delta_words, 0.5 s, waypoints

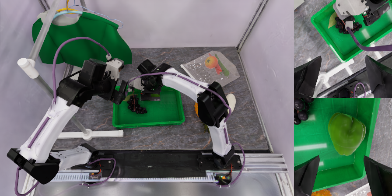R 12 840 521, -24 94 23, -1 -24 97, 83. L -154 663 413, 37 73 57, 85 -2 -52, 83. Camera 942, -3 87 50, 100 3 0

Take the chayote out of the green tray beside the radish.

R left 13 down 50 away 20 tipaway 1 tipleft 1 open 1 L right 0 tipaway 0 open 1
